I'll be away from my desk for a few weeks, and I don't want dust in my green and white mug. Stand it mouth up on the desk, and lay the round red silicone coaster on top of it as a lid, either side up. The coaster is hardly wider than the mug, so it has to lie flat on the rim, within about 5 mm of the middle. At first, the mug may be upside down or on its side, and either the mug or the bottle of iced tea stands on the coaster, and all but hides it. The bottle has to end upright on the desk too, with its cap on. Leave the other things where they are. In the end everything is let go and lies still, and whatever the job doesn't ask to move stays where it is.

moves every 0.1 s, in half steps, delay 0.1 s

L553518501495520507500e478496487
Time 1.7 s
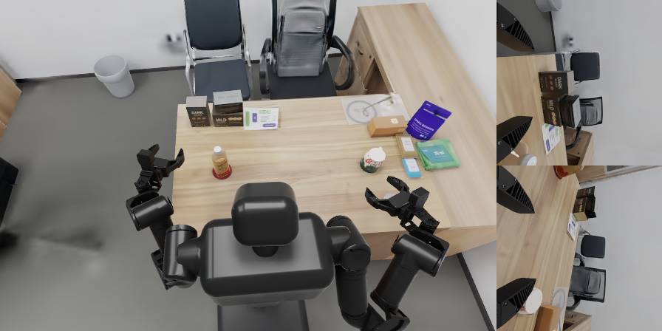C561 R616741367457528586590501544094e592755253 L424739407521524595598499478095e438771291

L665572485482564517500e432482461
L746636441469598521500e399464440
L702640417466582515500e416464449
L591580447479538507500e460480475
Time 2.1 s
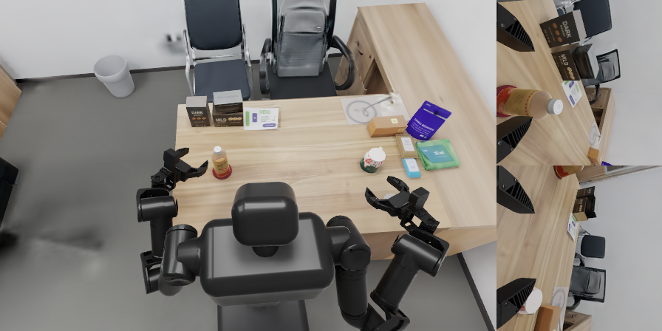C561 R616741367457528586590501544094e592755253 L457754401557539573578503438095e427767285

L520522485494508501500
hold
hold
hold
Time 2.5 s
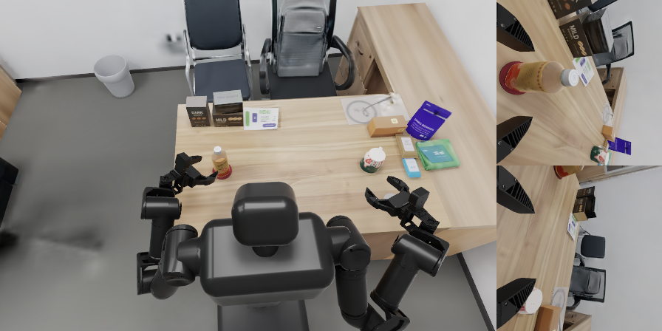C561 R616741367457528586590501544094e592755253 L464761397563544564572500430095e423765283

hold
L502502514
L504502528
L513512538
L522522541
L532532538
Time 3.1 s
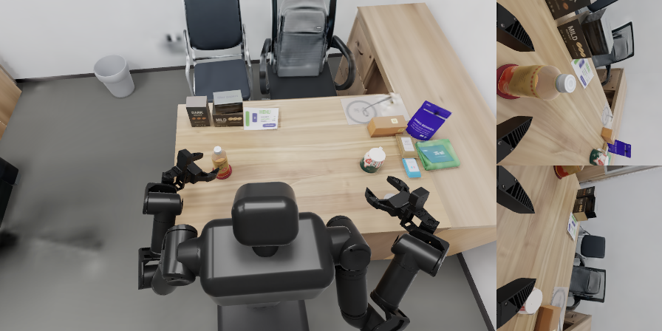C561 R616741367457528586590501544094e592755253 L465763402563544565572500430095e423766287

L535532535
L532530528
L526524525
L519516518
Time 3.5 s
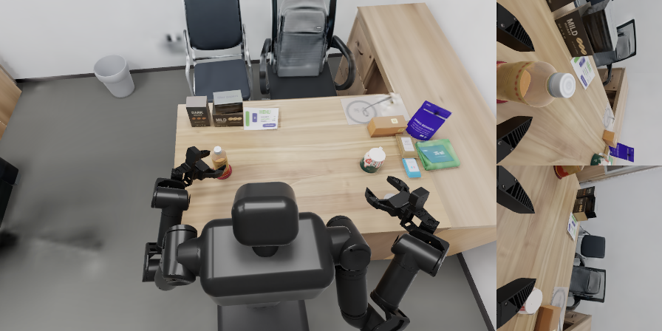C561 R616741367457528586590501544094e592755253 L471769409563544564572500430095e426767291

L512510512
L507504505
hold
L500498502500500502460
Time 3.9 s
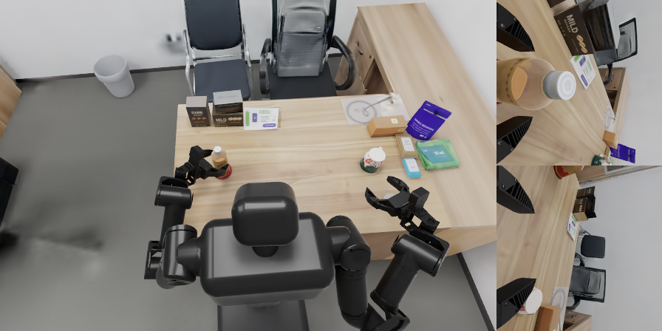C561 R616741367457528586590501544094e592755253 L473771410563544564572500430095e427767292

L500498502500500502460
L500498502500500500460
L500500500500500500465
L500500500500500500473
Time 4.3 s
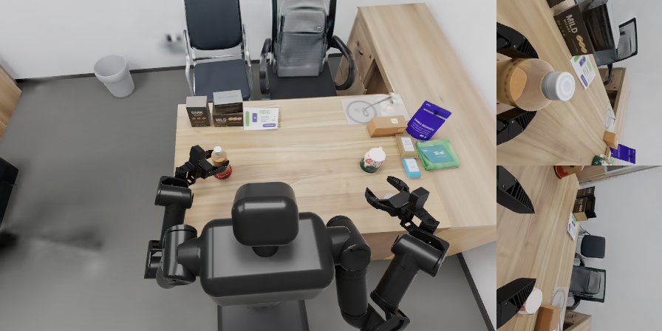C561 R616741367457528586590501544094e592755253 L474771411563544564572500430067e427767293

L500500500500500500473
L500500500500500500473
L500492500
L500482500
L500458500
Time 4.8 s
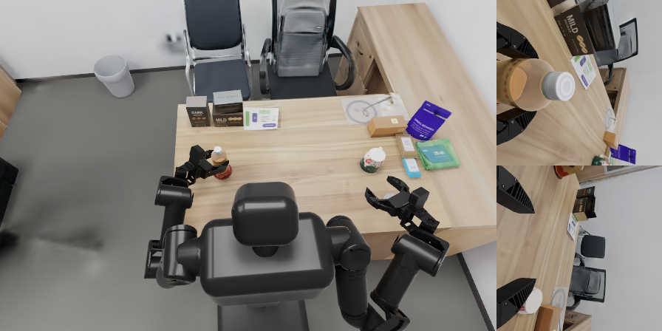C561 R616741367457528586590501544094e592755253 L473770411563544564572499430067e427767293

L500438502
L501436504
L500444502
L500468502
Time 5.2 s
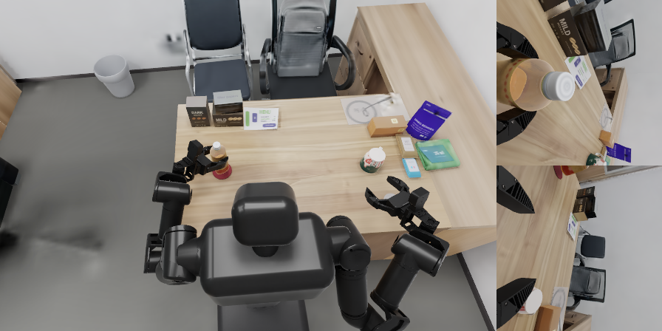C561 R616741367457528586590501544094e592755253 L473761410563544564572499431067e426766298

L500484502
L500496500
L500496500
L502496500
L502496500
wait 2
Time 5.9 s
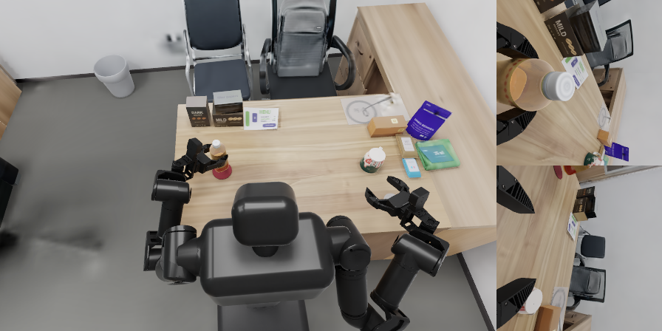C561 R616741367457528586590501544094e592755253 L473759411563544564572500430067e425766300

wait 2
L510498499502504502490e492496499
L533498491505510503490e478490499
L564502481507518507490e462482499
L590506463509524507490e449472499
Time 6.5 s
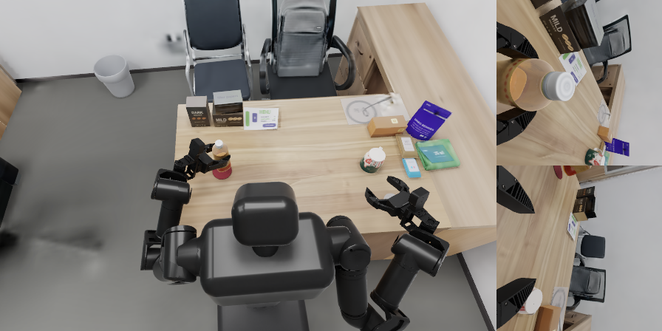C561 R616741367457528586590501544094e592755253 L478758410565543562568502427067e422764300

L601514445507528505490e441464498
L597526432500526502490e439460496
L584534426496520499490e441458496
L565536428492514497490e449458495
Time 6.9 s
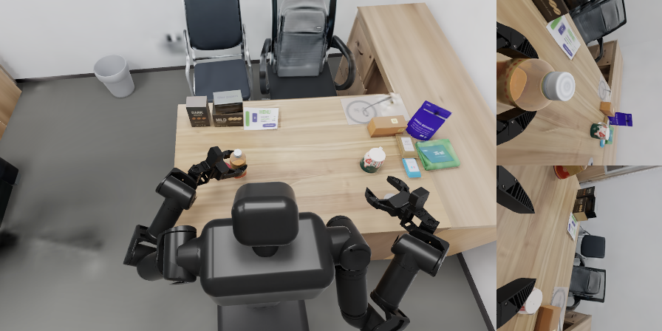C561 R616741367457528586590501544094e592755253 L497761399574542552555506417067e411757300

L544532439490510497490e459466496
L523520462494506499490e475478497
L508508485e490492497
L501502496
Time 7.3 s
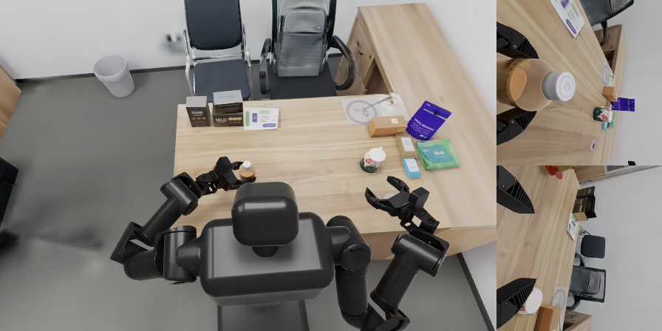C561 R616741367457528586590501544094e592755253 L505766388578544545550501413067e404751299

hold
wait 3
L500512502
L500520502
L500528498
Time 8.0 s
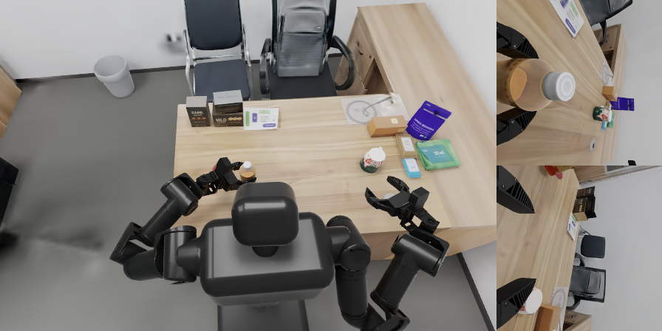C561 R616741367457528586590501544094e592755253 L505766388578543545550501413067e404751298

L500526498
L498522498
L498516500
L500510500
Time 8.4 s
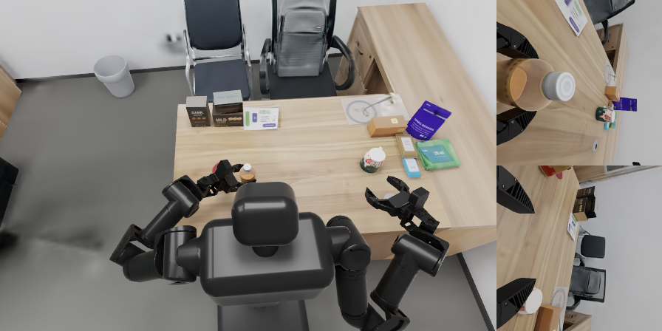C561 R616741367457528586590501544094e592755253 L505770388578543545550501413067e404751297

L500508500
L500504500498500500528
L500504500498500500528
L500500500500500500525
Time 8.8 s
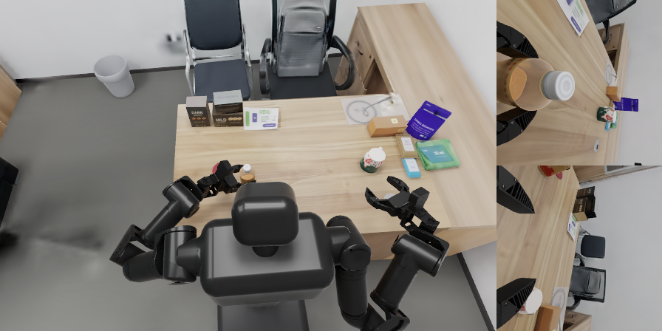C561 R616741367457528586590501544094e592755253 L505771388578544545550501413075e404751297

L500502500500500500512
hold
hold
hold
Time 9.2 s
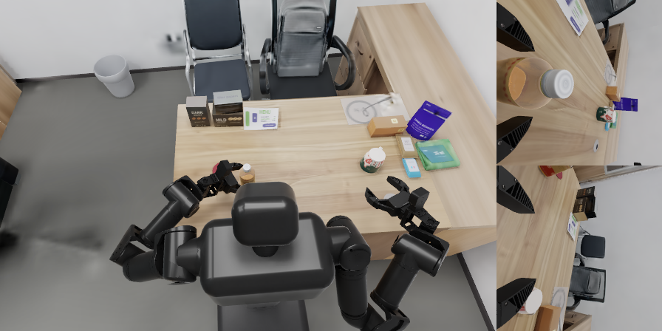C561 R616741367457528586590501544094e592755253 L505771388578544545550501413094e403751297

hold
L491492493
L482482488
L458454478
L439436466
L439438470
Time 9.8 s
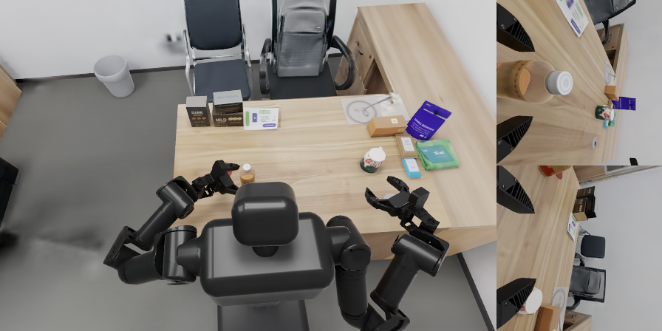C561 R616741367457528586590501544094e592755253 L500766385578544544549499413094e400747294

L450448475
L473472484
L489490495
hold
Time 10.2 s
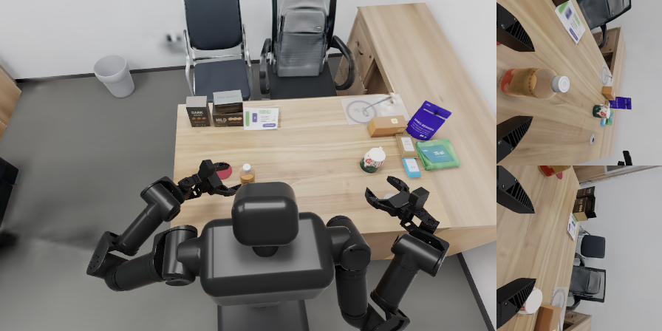C561 R616741367457528586590501544094e593755253 L492757381578544545550500413094e393740288

hold
hold
R506502511e511500507
R521512546497504505500e540502527
R537526588491508507500e574500554
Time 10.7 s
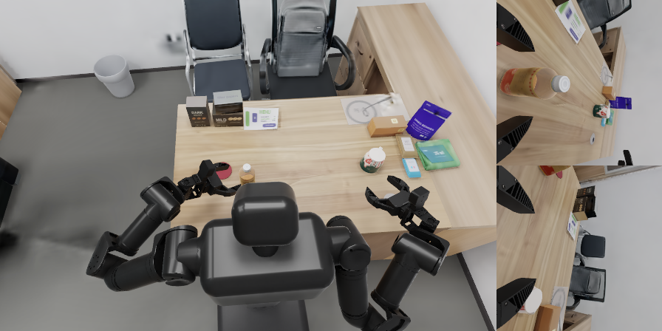C561 R618741369458528586590501543094e595754255 L491757381578544545550501413094e393739288

R545542619483508508500e602492579
R551556634474510502500e615478597
R559566633467514493500e614462605
R565566616464518485500e603448603
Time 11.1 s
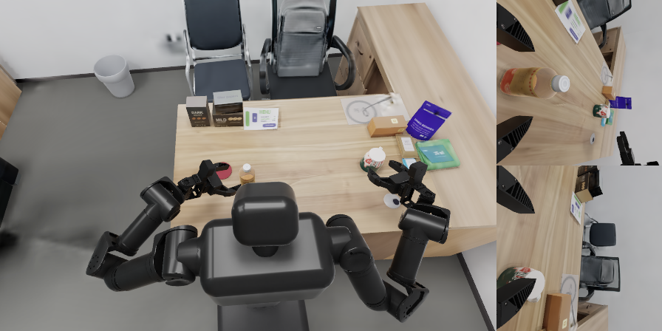C561 R629751392465540585594508534094e614751270 L492757381578544545550501413094e393739288

R569560587465518481500e583442589
R563544558471516480500e560446568
R543526532482510484500e534464542
R518510512493504493500e513486518
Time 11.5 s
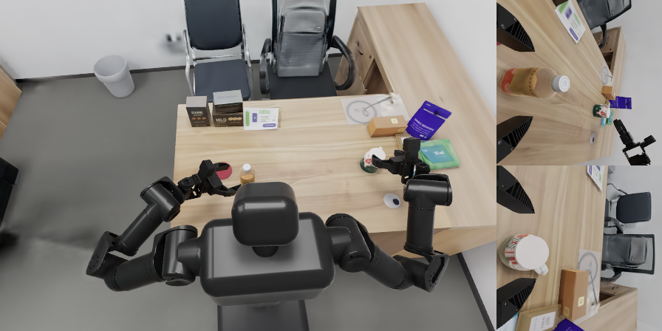C561 R642761408482561577598502521094e630741286 L492757381578544545550501413094e393739288

R504504501
hold
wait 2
R499512506
R499522510
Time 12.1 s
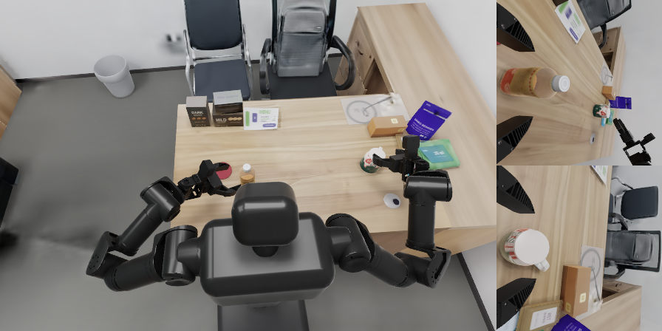C561 R643762409484563576598500520094e631740288 L492757381578544545550501413094e393739288

R501520506
R501520506
R499524510
R500530512
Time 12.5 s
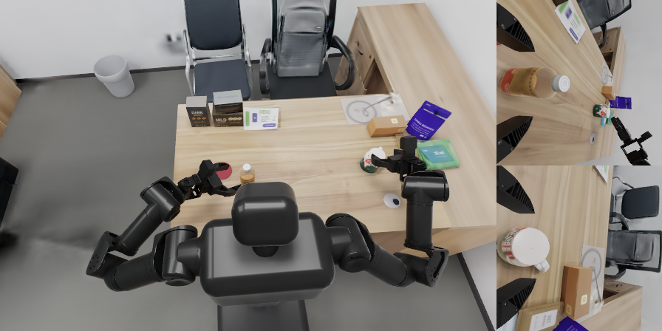C561 R643766411484563576598500520094e630741288 L492757381578544545550501413094e393739288

R501522508
R499522508
R499526508
R497530510
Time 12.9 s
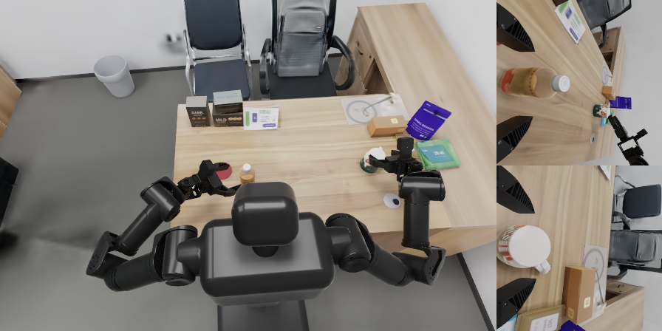C561 R643770413484563576598500520094e630742289 L492757381578544545550501413094e393739288

R499524506
R499524506
R501526508
R499530510
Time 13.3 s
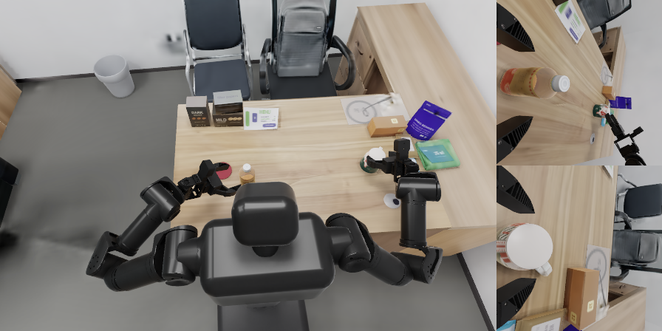C561 R642775415484563576598500520094e629743290 L492757381578544545550501413094e393739288

R499522508
R499524506
R499526508
R499520504
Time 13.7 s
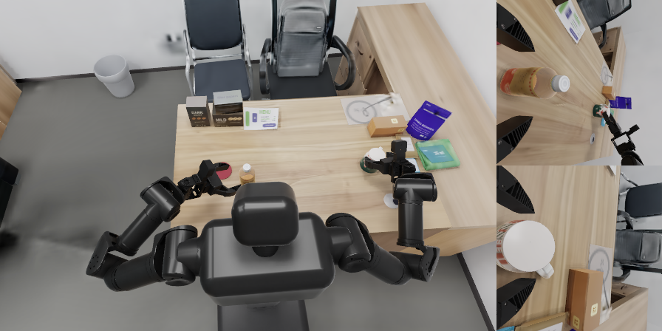C561 R642780416484563576598500520094e628744291 L492757381578544545550501413094e393739288

R499514504
R501512506
R500510502
hold
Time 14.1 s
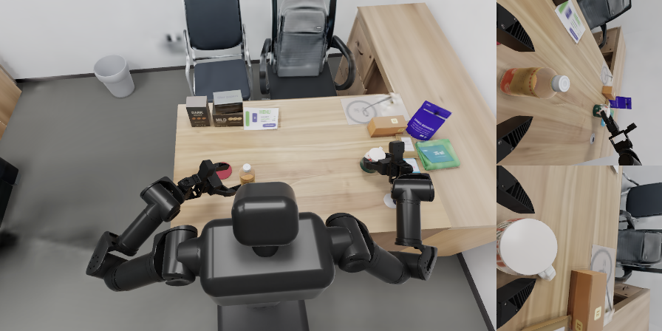C561 R642783417484563576598500520094e627745291 L492757381578544545550501413094e393739288

R502500500500500500465
R502500500500500500465
R502500500500500500469
R500502500500500500476
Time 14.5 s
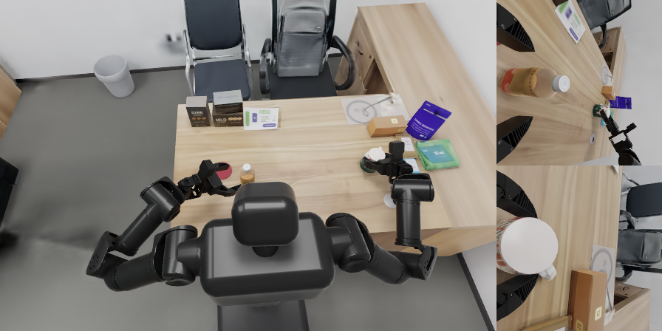C561 R642783417484563576598500520084e627745291 L492757381578544545550501413094e393739288

R500502500500500500476
R500500500500500500476
R500486500
R500472500
R500434502
R499400506
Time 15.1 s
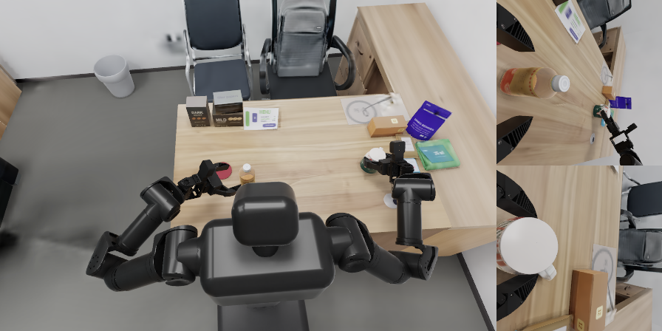C561 R642781416484564575598502520084e628744292 L492757381578544545550501413094e393739288

R501394510
R499410508
R499450504
R499474506
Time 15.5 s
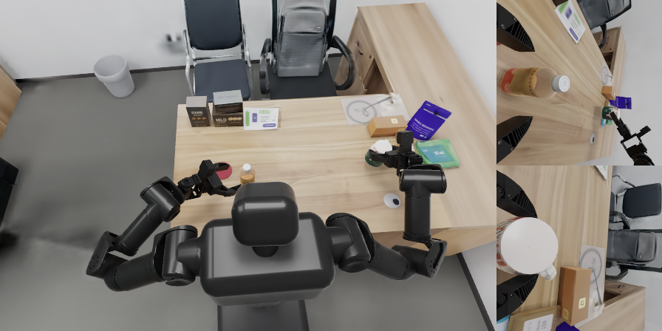C561 R642766417484564575598501520084e631740294 L492757381578544545550501413094e393739288

R498492502
R498492502
R498492502
R498492502
R498492502
R498494502
R500496502
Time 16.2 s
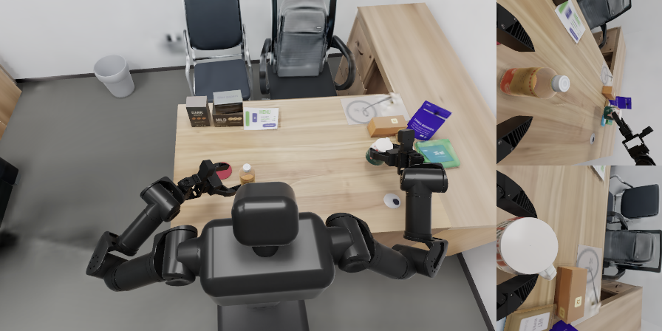C561 R642764417484563576598501520084e632740295 L492757381578544545550501413094e393739288

hold
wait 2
R484504504500496502490e498502500
R441514512504488512490e494510501
R379530519505476523490e484522502
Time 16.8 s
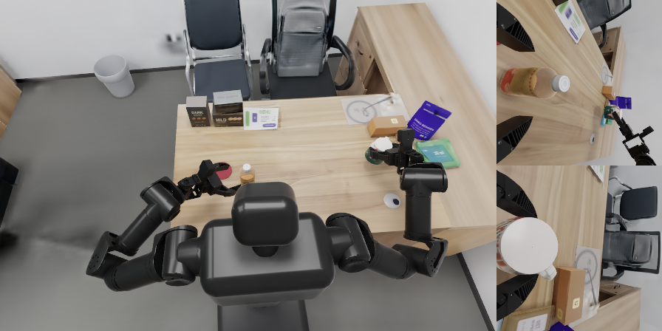C561 R639763418481562576597502522084e631740295 L492757381578544545550501413094e393739288

R321538521509466537490e474534504
R270528518513460549490e466542505
R240508504517458560490e459548508
R224476488518458572490e451552509
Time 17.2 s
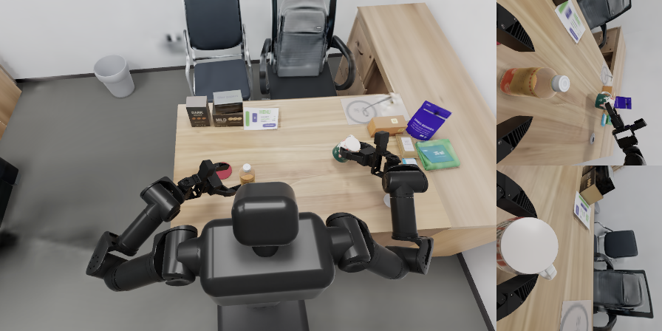C561 R601767422448544573585525546084e626747296 L492757381578544545550501413094e393739288

R228442474518460582490e445552512
R248410463516466589490e439552513
R284390456511474591490e435550513
R324384456503480592490e431546512
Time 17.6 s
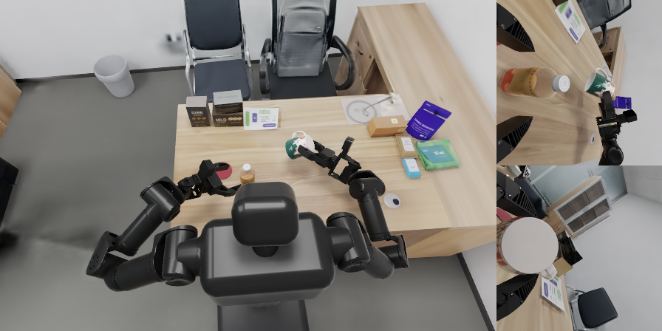C561 R550752417419493559545557569084e615757298 L492757381578544545550501413094e393739288

R365388460497484591490e431542514
R399406470492488584490e433536511
R424430478486492575490e439530511
R442452488481494563490e447524510
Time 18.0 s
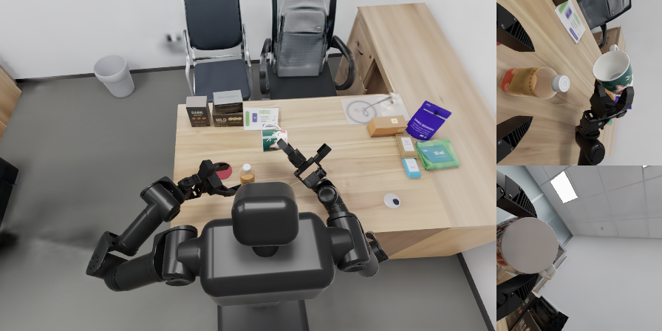C561 R526730411434447553497572569084e602764300 L492757381578544545550501413094e393739288

R454472492481494549490e454518506
R465482493485496536490e466512505
R477492495491496521490e478508503
R483496494497496508490e490504501
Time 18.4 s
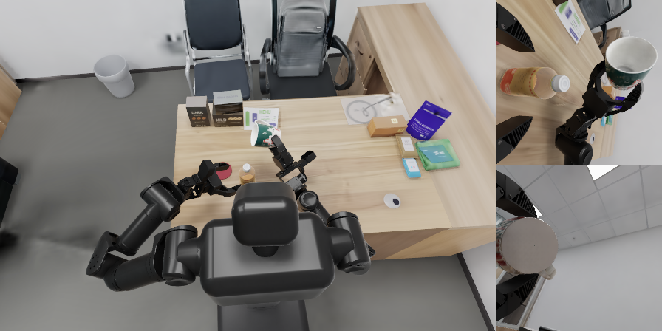C561 R519725411453435560472575560084e594768301 L492757381578544545550501413094e393739288

R493498495
R495500497
R495500497
R495500497
R495500497
R495500497
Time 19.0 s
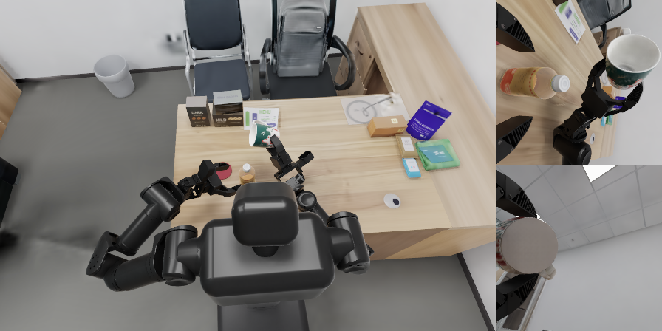C561 R518724411453434559470575559084e593768302 L492757381578544545550501413094e393739288

hold
hold
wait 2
L515486506496498486500e510514501
L546448528491496451500e537548505
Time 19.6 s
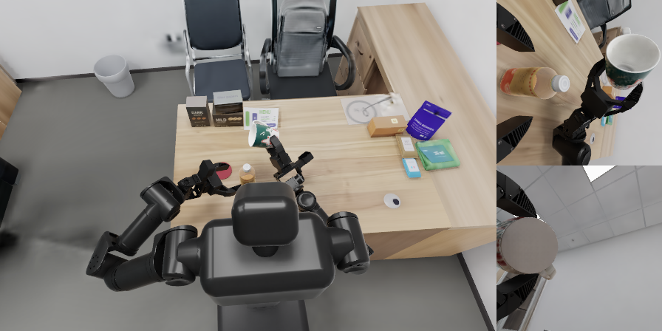C561 R518724410453434559470575559084e593768302 L492757381579543545550499413094e395741288

L569398559485490411500e571586514
L561366588478486388500e601602526
L531362607476484384500e616596536
L505390604478484398500e608574537
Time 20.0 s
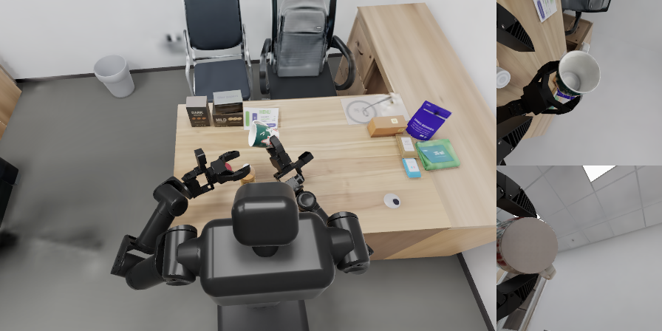C561 R518724410453434559470575559084e593768302 L503734393587493548541459419094e407755291

L496440571485488433500e574544526
L498482531492494475500e534518511
L501498508
hold
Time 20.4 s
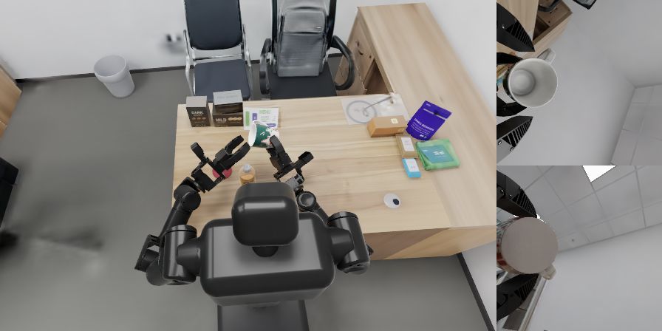C561 R518724410453434559470575559084e593768302 L503723405575466556527438426094e421764295

hold
hold
L511498507
L522498513
L520500511
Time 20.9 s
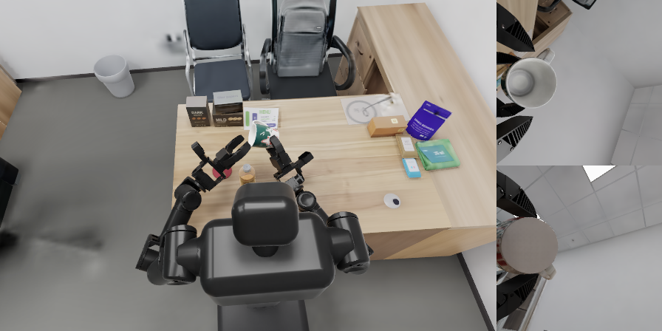C561 R518724410453434559470575559084e593768302 L504723405575465556527438426094e422764296

L519500509
L524500511
L528500512
L528500512
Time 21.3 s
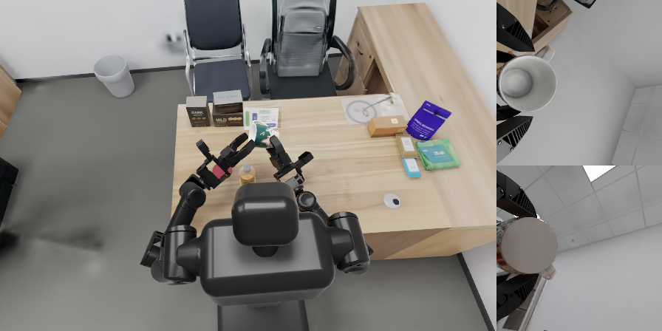C561 R518724410453434559470575559084e593768302 L509722407575465556527438426094e425765299

L528500512
L528498510
Re509496507 L521498509
Re509496507 L517500508
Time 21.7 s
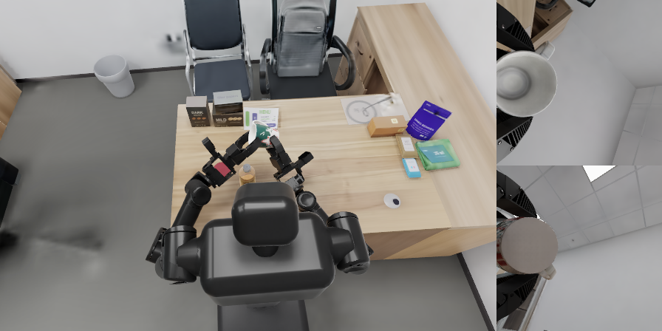C561 R518725410453434559470575559084e593768302 L514722409575465556527438426094e428766302

L509502505
L504502501
L500502502500500500466
L500502502500500500466
